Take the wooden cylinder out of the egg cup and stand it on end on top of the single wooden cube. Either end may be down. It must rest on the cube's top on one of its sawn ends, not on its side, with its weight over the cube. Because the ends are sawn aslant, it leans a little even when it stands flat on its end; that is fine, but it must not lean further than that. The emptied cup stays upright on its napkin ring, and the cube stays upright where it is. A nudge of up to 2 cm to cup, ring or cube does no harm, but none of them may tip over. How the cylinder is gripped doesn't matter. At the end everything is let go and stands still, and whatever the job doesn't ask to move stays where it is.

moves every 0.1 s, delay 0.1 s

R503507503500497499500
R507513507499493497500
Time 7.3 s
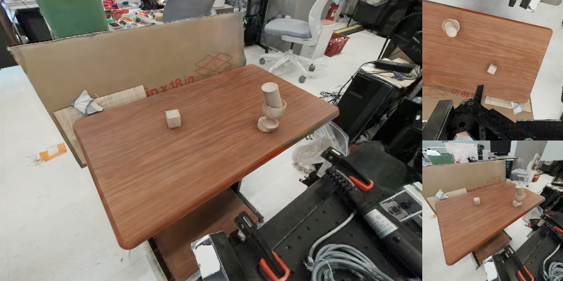C544 R497476313496600506435502424088e592410233

R514527514498486495500
R521539521498480492500
R529553529497474490500
R532562534497470489500
R535568537497466488500
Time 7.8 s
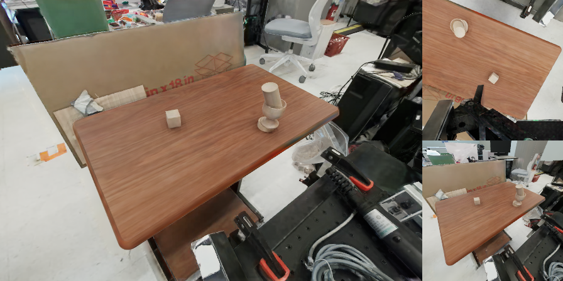C544 R502487318503600503451504413088e590410237

R537571539497463487500
R537572538496462486500
R537572538496462486500
R535573535496465488500
R534574533497468489500
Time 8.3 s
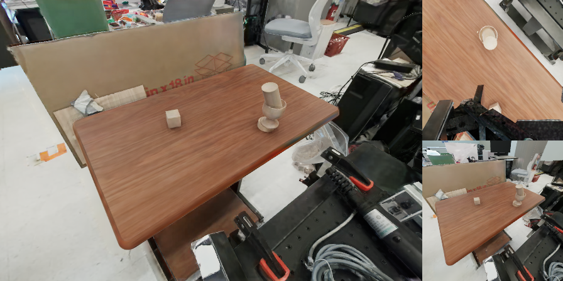C544 R516513332520598503494504400088e583411248

R531569526498475492500
R527564520498481494500
R521552512499487497500
R517543508500492499500
R512529505500495500500
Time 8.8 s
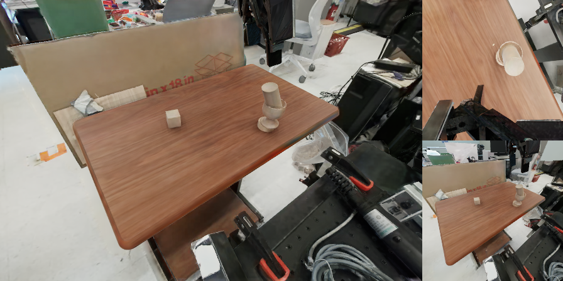C544 R525538341528596505520499402088e576415259

R510520504501496500500
R507509503501497500500
R505503502
R504500502
R504500502
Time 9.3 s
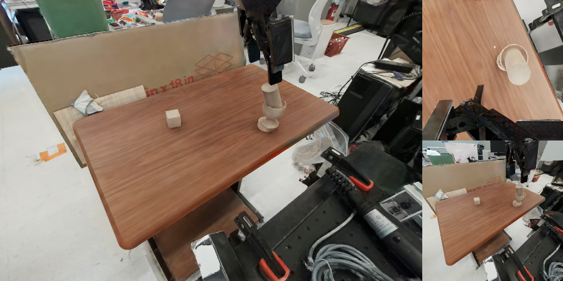C544 R527545341529596505522499402088e574416262

R504500502
R504500501
R504499500
R503498499
R502497498
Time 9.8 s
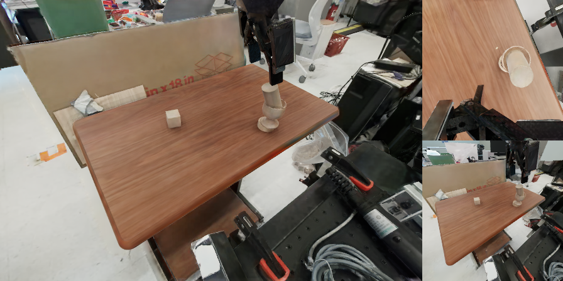C544 R528546342528596506523500403088e574416262

R501497498
R500497499
R500498499
hold
hold
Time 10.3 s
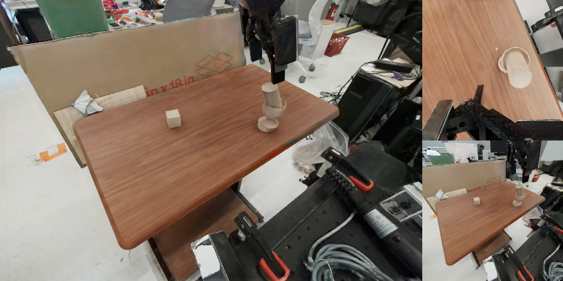C544 R528545342528596507523500403088e575416261

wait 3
R502505500
R505509499500499500500
R508517500500498500495
R511523501500498500495
R511527502500499500486
R510529503500499500490
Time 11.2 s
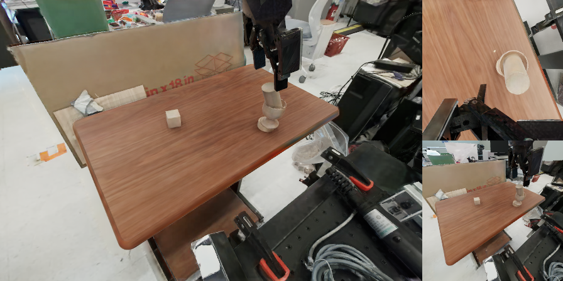C544 R530548341528596507525500403082e575416261

R507526504500500500481
R504523504500500500490
R502517505500501500483
R501513505500501500492
R500509504500502500493
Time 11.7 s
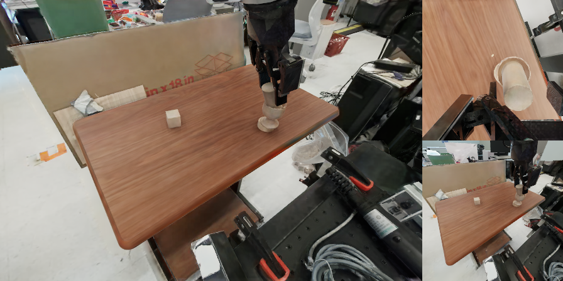C544 R533556341528596507527500404057e574417264

R500506504
R499505504
R499505504
R499505504
R499504504
R498503504
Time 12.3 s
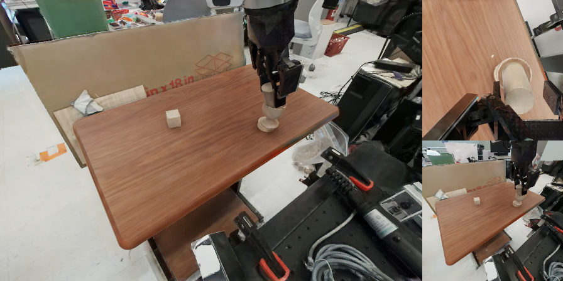C544 R533557341527596507526500404054e573418265

R498501503
R498500503
R498500502
hold
hold
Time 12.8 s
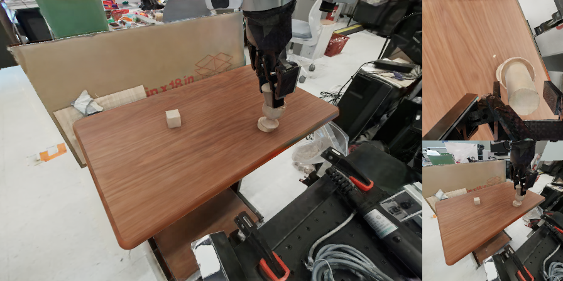C544 R533558342527596507525500403054e573418266

hold
hold
hold
R501499499500499499460
R500499499500499499460
R500499499500500500460
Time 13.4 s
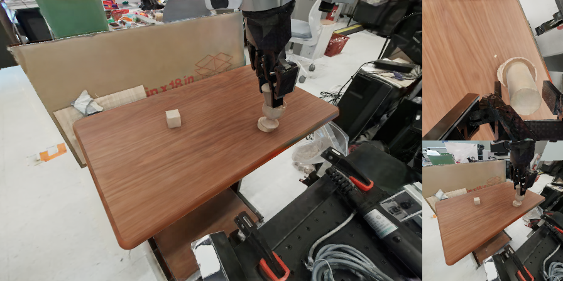C544 R533558343528596507525500403047e573418266

R500499498500500500460
R500498498500500500467
R500498498500500500469
R500496498500500500469
R499493498500500500469
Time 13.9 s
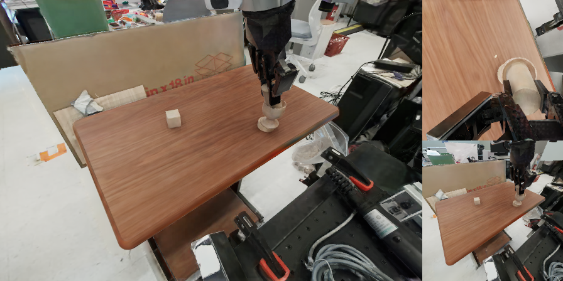C544 R533558343528596508525500403032e573418266

R498486498
R498480498
R496468497
R494459496
R478457496498500503490
R463458496497500506490
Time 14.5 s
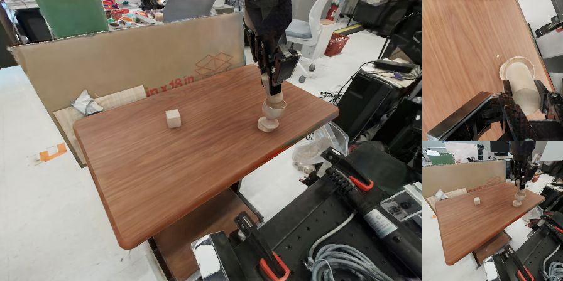C544 R531550343529595509525501403032e574417264

R445472498496499509490
R433487500495498511490
R425499503494498512490
R422507506493498512490
R419512509493498513490
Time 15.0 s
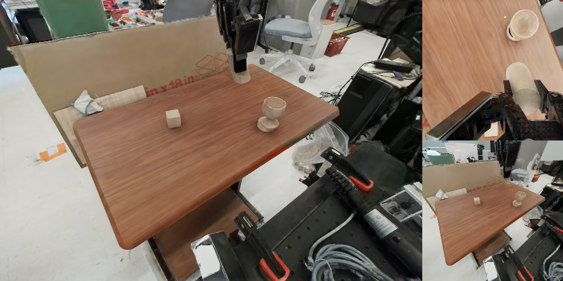C544 R511541342518598507524503403032e572417262

R418514511494498513490
R426521512494498512490
R433527512495498511490
R452533511496498509490
R467536510497498507490
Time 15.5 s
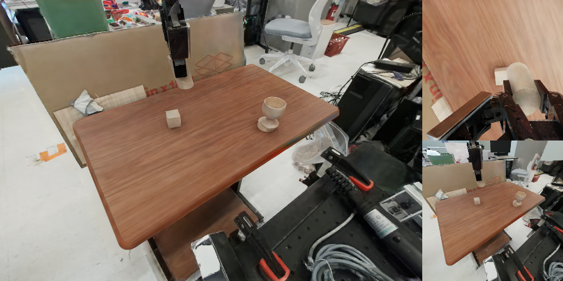C544 R485546343505600502524501403032e562425271

R481531508498498505490
R488523506498498504490
R491512505499498503490
R493505504499498503490
R494501504499498503490
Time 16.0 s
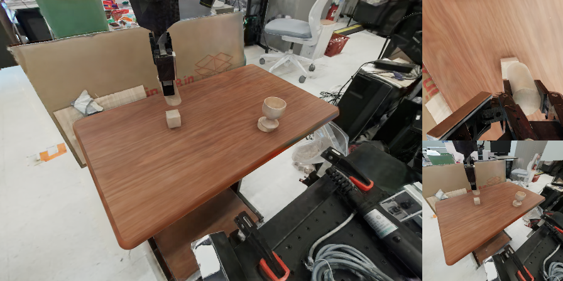C544 R480555344503600500524500403032e557430276

R495501503499498503490
R495501502499498503490
R496502502499498503490
R496502502
R498502502
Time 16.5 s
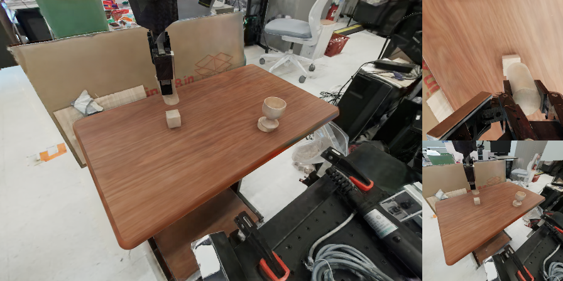C544 R479555345502600500525500403032e557431277

R500501502
R501501502
R501500502
hold
hold
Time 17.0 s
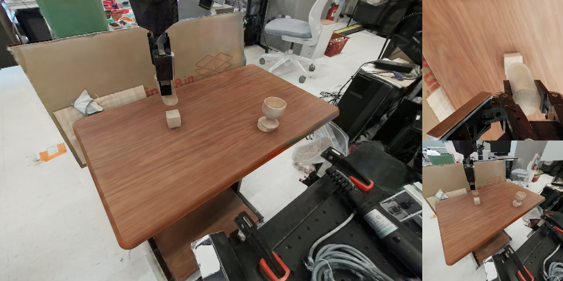C544 R478556345500600500526500403032e557431277

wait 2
R501503500
R502506500
R502511500501500500490
R502515500
R503517499
R504518499502500499490
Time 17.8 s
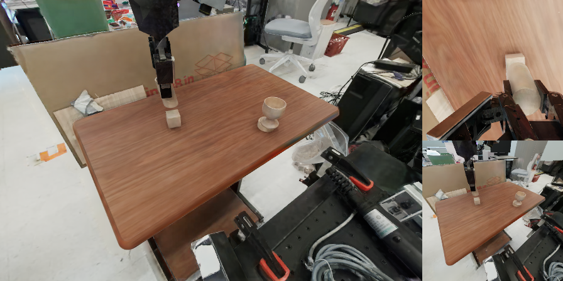C544 R478558346500600500525500403032e556432278

R504515498
R504512498
R504509498
R504506498
R504505498
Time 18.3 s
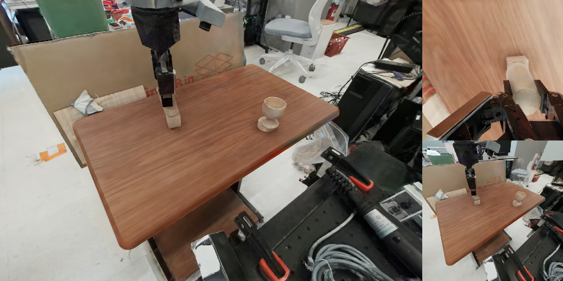C544 R478563346499600500525500403032e555434280

R504504498
R504502498
R504502498
R504502498
R504502498
R504502498
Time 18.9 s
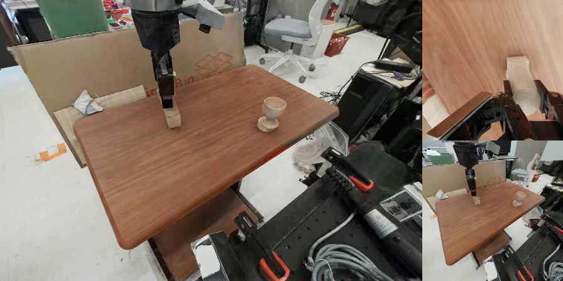C544 R478564346499600500526500404032e555434280

R505502498
R505502498
R505502498
R505502498
R505502498
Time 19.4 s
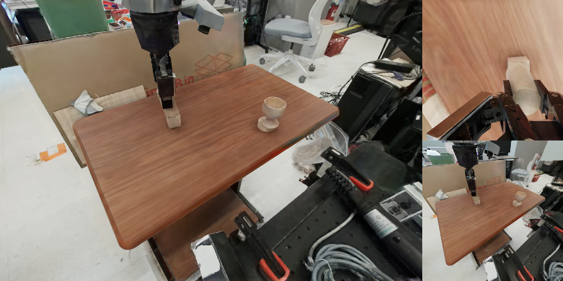C544 R478564346500600502526502403032e555434279

R504502498
R504502498
R503502498
R503502498
R502502499
R502502499
R502502499
R501502499
R501502499
R501501499
R501501499
R501501499
R501501499
R501501499
R501501499499500499527
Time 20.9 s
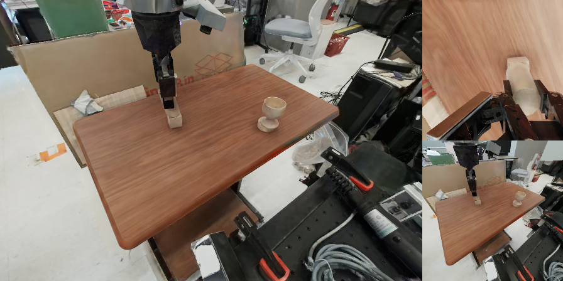C544 R479564346500600502525502403031e555434279

R501501499499500499527
R501501499499500499527
R498498500499500500521
R493490502500500501512
R492484503
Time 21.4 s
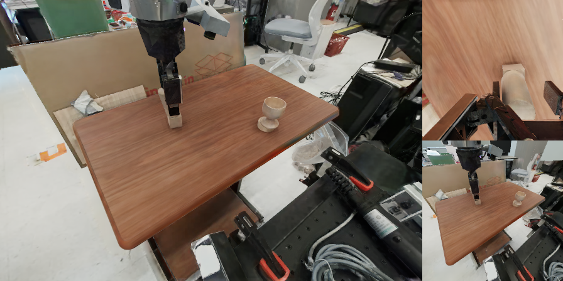C544 R481566345502600501525500403057e555434279

R492475502
R493466501
R494448500
R494434499
R494433498
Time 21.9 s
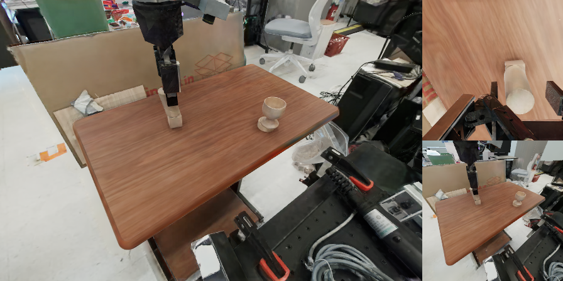C544 R481557346502600502525501403059e557431277

R494439497
R495455496
R495469496498500503500
R494482497498500503500
R494489497497500503500
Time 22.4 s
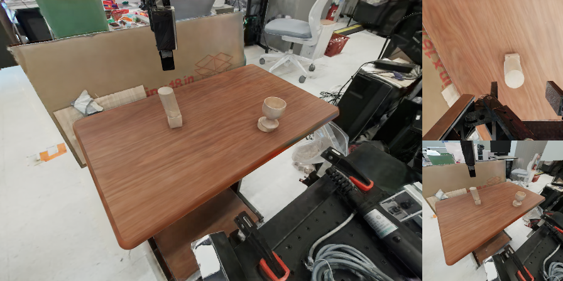C544 R481541346503600504525503403059e561426272

R493492497497500503500
R493493497497500503500
R493493497498499503500
R493493497498499503500
R494493499498499502500
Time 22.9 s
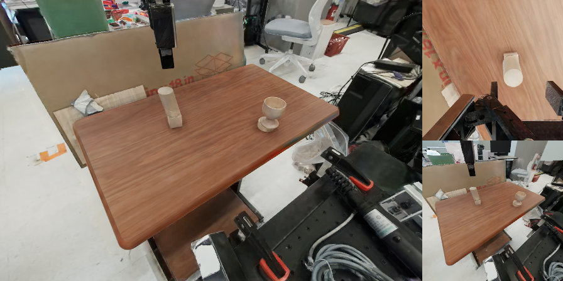C544 R480541345502600503524502403059e561425271

R496494500
R498495501
R499498500
hold
hold
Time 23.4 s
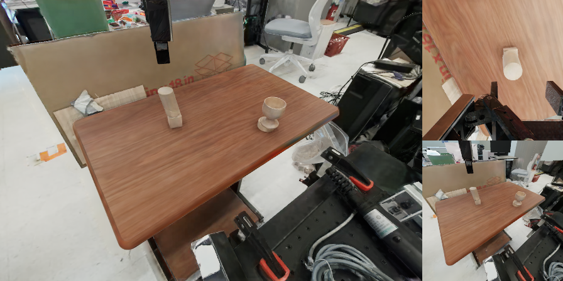C544 R479539345501600501525501403059e562425272

hold
hold
hold
hold
hold
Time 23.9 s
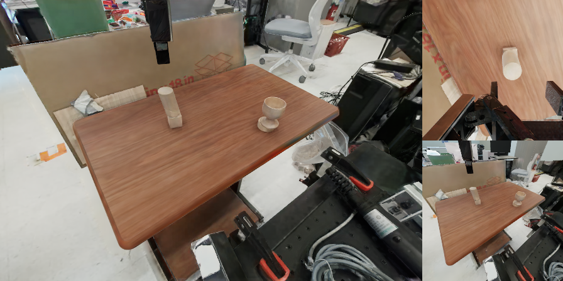C544 R479539345501600501525501403059e562425272

hold
hold
hold
hold
hold
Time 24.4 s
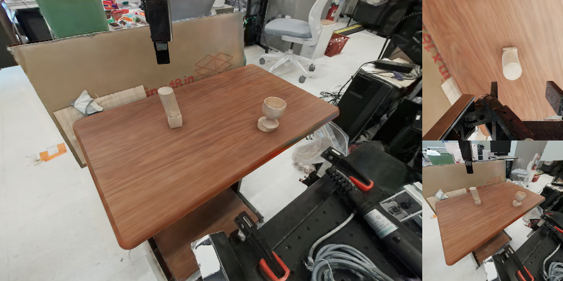C544 R479539345501600501525501403059e562425272

hold
hold
hold
hold
hold
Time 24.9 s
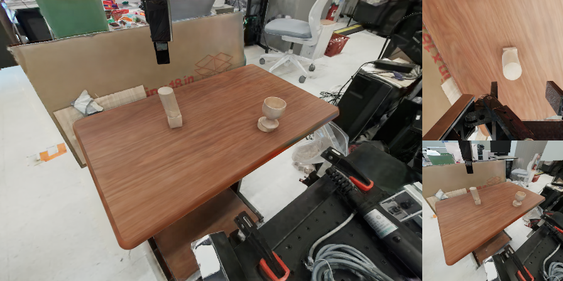C544 R479539345501600501525501403059e562425272

done
